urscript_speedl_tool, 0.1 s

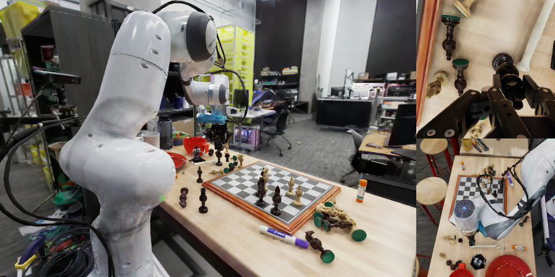R 53 306 969, 0 100 0, -83 0 56, 27. Camera 399, 0 26 97, 100 0 0

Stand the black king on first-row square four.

speedl(in_tool([0.033, -0.033, -0.117, 0.00, 0.00, 0.00]), a=5)
rq_move(254)
